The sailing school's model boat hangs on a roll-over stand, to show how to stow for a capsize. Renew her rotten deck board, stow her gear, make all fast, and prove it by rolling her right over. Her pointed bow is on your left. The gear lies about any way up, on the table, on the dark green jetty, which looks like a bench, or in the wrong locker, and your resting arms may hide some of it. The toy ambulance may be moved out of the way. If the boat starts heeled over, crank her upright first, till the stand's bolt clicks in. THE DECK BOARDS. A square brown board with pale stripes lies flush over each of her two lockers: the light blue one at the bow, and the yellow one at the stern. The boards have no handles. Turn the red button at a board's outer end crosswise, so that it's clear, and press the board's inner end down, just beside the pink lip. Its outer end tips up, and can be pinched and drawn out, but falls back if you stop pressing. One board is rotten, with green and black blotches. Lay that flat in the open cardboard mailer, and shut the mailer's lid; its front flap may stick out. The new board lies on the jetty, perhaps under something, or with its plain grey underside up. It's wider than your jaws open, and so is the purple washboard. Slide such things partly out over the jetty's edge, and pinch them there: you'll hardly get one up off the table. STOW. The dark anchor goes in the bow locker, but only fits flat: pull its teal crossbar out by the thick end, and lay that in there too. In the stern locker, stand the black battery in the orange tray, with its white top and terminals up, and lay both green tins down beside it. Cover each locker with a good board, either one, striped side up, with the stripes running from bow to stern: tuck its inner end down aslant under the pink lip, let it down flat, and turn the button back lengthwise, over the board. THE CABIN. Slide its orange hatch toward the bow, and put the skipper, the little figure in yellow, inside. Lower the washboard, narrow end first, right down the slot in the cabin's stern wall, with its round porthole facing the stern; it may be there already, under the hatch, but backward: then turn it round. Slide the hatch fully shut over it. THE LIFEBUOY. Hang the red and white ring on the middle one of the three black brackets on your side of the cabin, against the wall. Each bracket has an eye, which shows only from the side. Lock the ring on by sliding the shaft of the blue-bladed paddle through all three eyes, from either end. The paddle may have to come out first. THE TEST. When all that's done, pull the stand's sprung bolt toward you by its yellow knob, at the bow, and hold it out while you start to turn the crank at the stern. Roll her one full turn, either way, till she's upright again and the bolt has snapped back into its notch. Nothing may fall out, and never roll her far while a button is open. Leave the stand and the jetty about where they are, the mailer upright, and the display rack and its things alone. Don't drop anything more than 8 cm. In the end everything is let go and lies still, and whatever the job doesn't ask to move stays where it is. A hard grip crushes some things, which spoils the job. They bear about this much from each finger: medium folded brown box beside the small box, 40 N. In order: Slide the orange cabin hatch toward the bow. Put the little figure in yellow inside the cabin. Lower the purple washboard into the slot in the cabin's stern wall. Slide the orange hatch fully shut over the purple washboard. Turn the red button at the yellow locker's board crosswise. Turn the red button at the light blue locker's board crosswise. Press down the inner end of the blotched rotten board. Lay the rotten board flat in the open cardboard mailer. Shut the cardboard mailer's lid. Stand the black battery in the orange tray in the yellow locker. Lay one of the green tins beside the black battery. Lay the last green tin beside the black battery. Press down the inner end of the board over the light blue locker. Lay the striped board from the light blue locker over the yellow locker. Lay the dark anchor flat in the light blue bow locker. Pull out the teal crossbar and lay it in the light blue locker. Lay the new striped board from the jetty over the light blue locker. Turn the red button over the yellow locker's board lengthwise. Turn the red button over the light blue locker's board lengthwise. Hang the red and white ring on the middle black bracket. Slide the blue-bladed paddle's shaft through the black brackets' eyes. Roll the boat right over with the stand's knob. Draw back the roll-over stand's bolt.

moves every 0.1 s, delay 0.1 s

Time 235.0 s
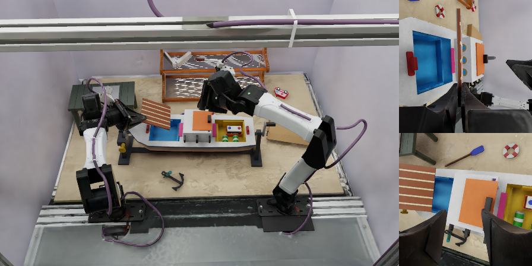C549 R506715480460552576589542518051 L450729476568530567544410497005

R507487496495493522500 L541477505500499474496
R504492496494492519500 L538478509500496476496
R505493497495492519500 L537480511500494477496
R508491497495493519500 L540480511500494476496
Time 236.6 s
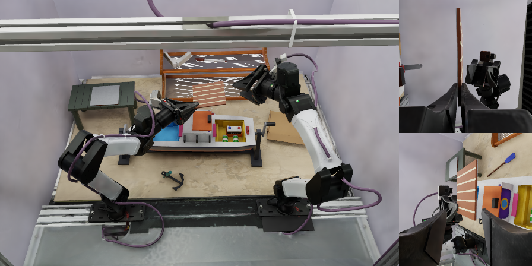C549 R532698481439527575551585510051 L496715480573485567484401495005

R498496498499492510500 L511477505503495485496
R497497497499492509500 L508480504502496487496
R496498497499492508500 L505481503502496488496
R497497499500493507500 L505483502502497489496
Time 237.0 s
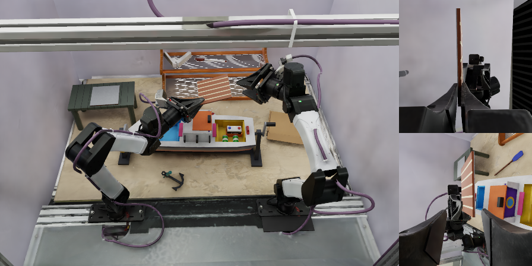C549 R535695481436523574543590509051 L502711481569476568474404492005

R497499500500493506500 L506486502501497490496
R498500500499493506500 L506489501501498491496
R497500500499493505500 L505489501500498492496
R495501499500493504500 L502491501500498493496
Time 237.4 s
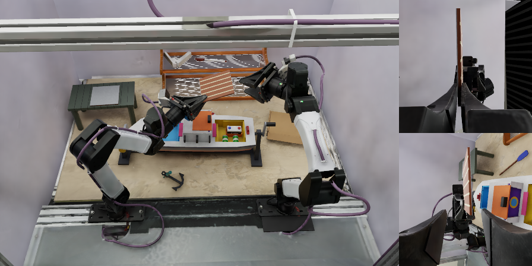C549 R537694481435520573539592509051 L504708482566471569469405490005

R493502499500493503500 L500492500500499494496
R493503500500494503500 L499494500500499495496
R494504500500495502500 L500496500500499496496
R494504501500495502500 L500497500499499496496
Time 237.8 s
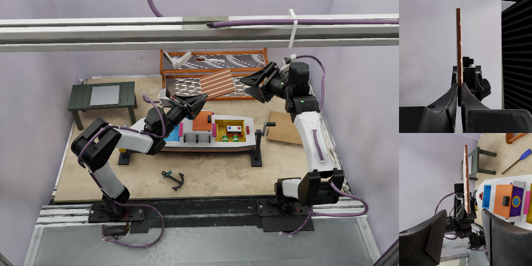C549 R537693481434519572537592510051 L504707482565469569467406489005

R495504501500495502500 L500497500499499496496
R496502501500496501500 L500497500499500497496
R498502502 L500497499
R499502502
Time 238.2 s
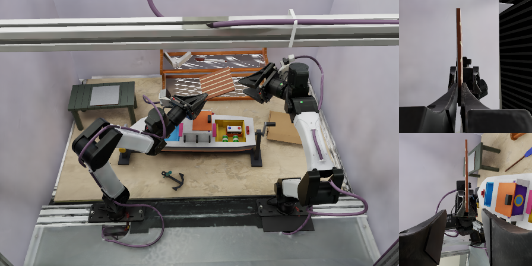C549 R535694480430518570535593512051 L504707482564468570465407490005

hold
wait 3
R494502504
R488504508
R489504507
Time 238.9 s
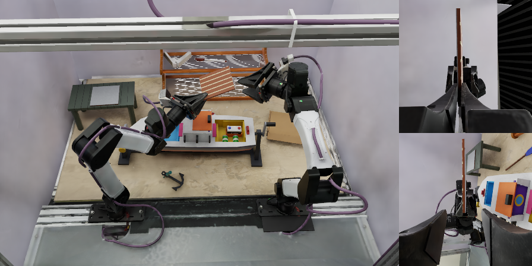C549 R535694481430518569535593511051 L504706482563467570464407490005

R487505509
R489504509
R487503509
R490503507
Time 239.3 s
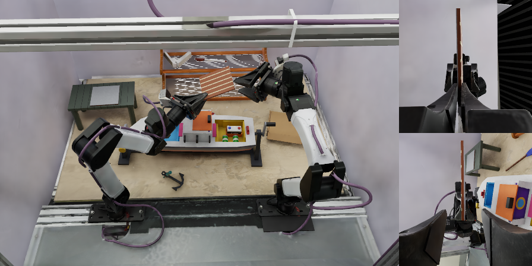C549 R531695483429518568535593511051 L504706482563467570464407490005

R492502507
R493502507500503501500
R491502506
R490503506
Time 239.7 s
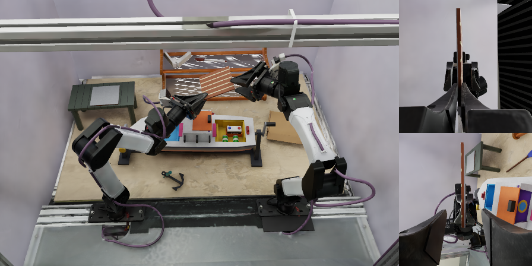C549 R529696484430518569535593511051 L504706482563467570464407490005

R491503507
R493502506
R496501504
R497500502
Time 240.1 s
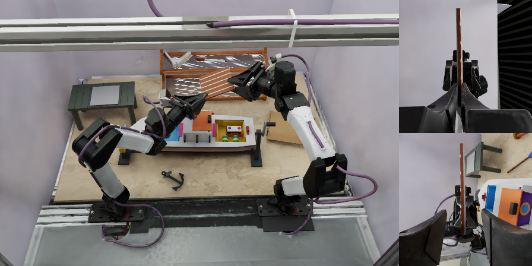C549 R527697486430518569535593511051 L504706482563467570464407490005

R498500501
R497500501
R497500500
R498501500
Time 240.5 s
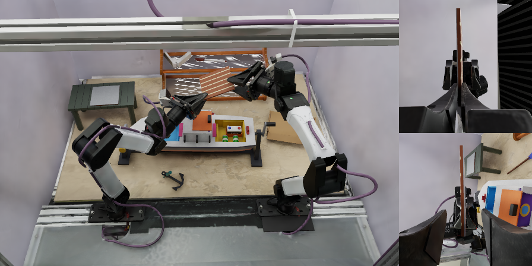C549 R527697486431518570535593511051 L504706482563467570464407490005

hold
hold
hold
hold
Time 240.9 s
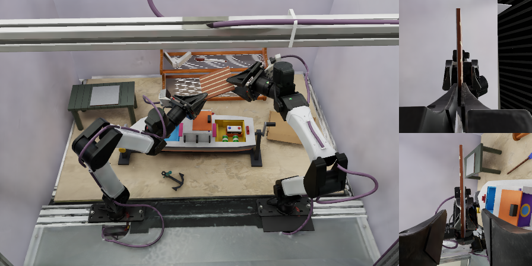C549 R526697486431518570535593510051 L504706482564468570464407490005

hold
R500499499500500500460
R500499499500500500460
R500499499500500500460
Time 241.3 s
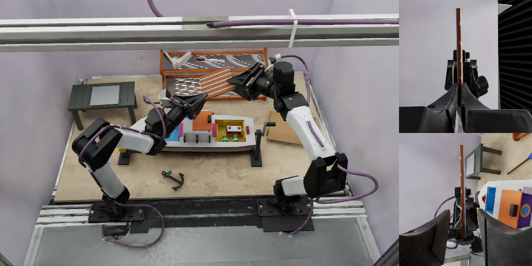C549 R526697486431518570535593510041 L504706482564468570464407490005

R500499499500500500487
R500499500500500500494
hold
hold
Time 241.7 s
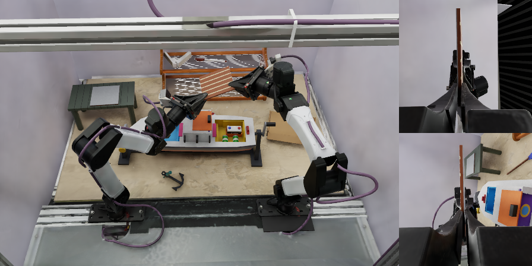C549 R526697486431518570535593510005 L504706482563468570464407490005

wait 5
L500500500500500500534
L499500500500500500534
L499500500500500500529
hold
hold
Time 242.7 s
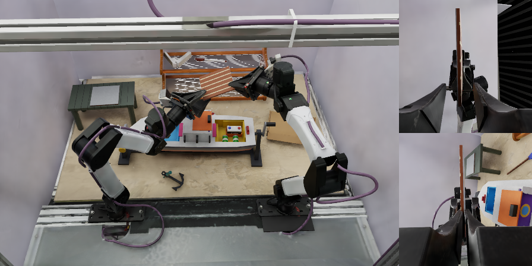C549 R526697486431518570535593510005 L504706482563468570464407490038

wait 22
L494504497
L488507494
L483511491
L479513490
L478512491
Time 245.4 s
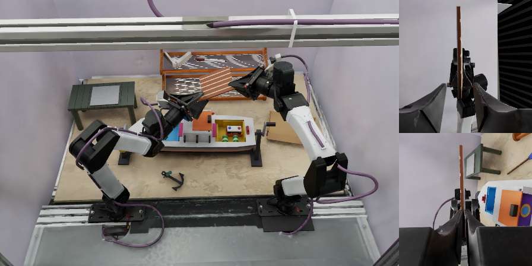C549 R526697486431518570535593510005 L501708480564468570464407491038

L479510490
R506514496500501499496 L487508492502500504500
R511527492501501498496 L496507494503500509500
R517540489501502497496 L503507497503500514500
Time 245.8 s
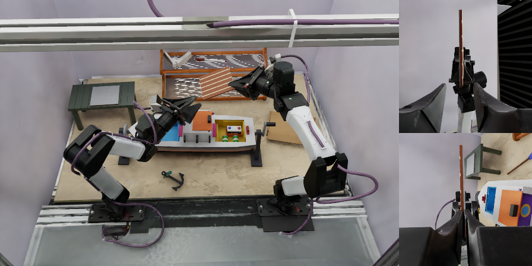C549 R526698486431518570535593510005 L496709478564468570465407490038

R515536490501502497496 L505512500502500514500
R517534492503502497496 L508515503501499517500
R516534492505501496496 L509514505501499518500
R520544489504501496496 L510511505502498520500
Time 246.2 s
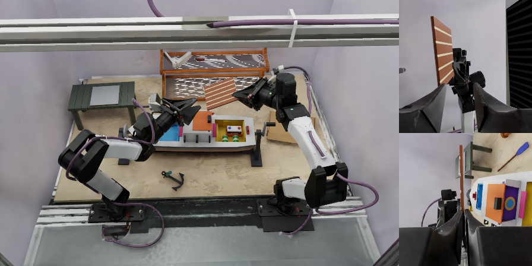C549 R531708483433521572537593507005 L496711477568474569474404489038

R516536491503500496496 L508505503503499516500
R515534491504500496496 L508506503504499516500
R514535491505499496496 L509510504503499518500
R517545489504500495496 L510511504503499520500
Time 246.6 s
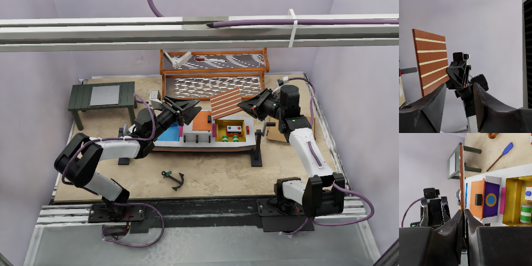C549 R535716480436522573539592507005 L498712477570481569486402487038

R513538490503500496496 L507507504503499516500
R511538492504500496496 L507506502503499516500
R509540493505500495496 L509508501503500517500
R511549493504501495496 L510508501503500520500
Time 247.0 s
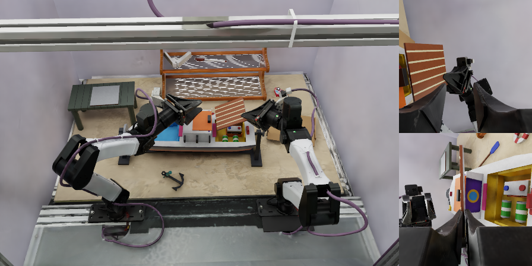C549 R539727478438523575542591507005 L499714478571490569500401486038

R509540495503501495496 L509505500504500516500
R506523498504500497496 L510507499504500519500
R503509500504499497496 L511510500504499523500
R503506500504499498496 L513511501505499527500
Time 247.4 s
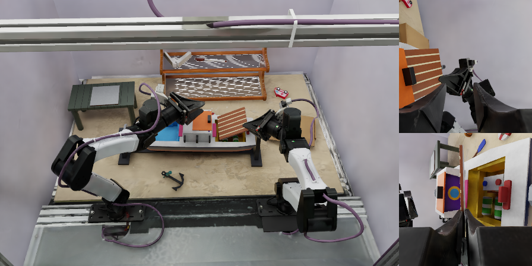C549 R542738476440525576545589506005 L501716477573500568516403484038

R502508499503499498496 L512511502505498530500
R502508499 L510517504505497532500
R502508499 L510524505504497534500
R501506499 L510530506503496535500
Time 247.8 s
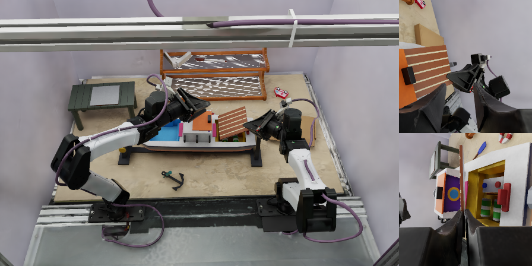C549 R542738476440523576546589509005 L505713476573512568535409478038

R500503499 L509532506502496535500
L507530506503496535500
L506527506504496535500
L505525506504497535500
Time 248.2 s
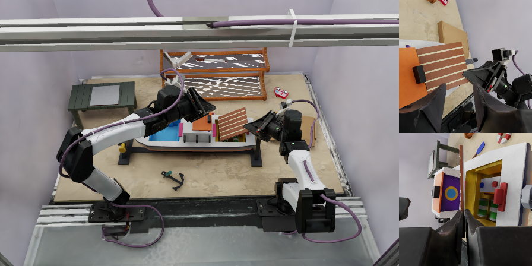C549 R542739476439523576546588510005 L509718476567529569559423476038

L505525505504497535500
L503525505504497535500
L502525505505496536500
L501525504505496536500
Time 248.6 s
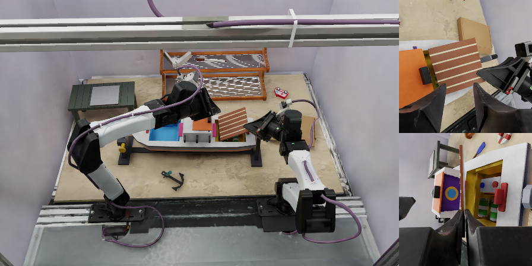C549 R542739476439523576546588511005 L513721476557543570577442473038

L501524505505496536500
L497521504504497528500
L495519505504497527500
L494517504504497526500
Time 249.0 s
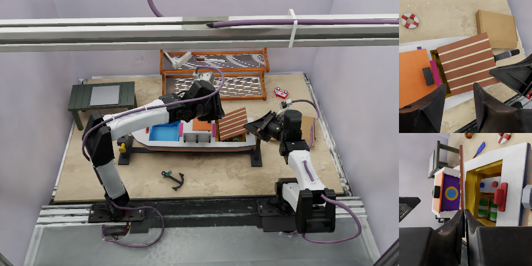C549 R542739476439523576546588511005 L516724477546552572588462472038

L498513504504497524500
L501514503504498525500
L498517502504498527500
L498515503504498526500
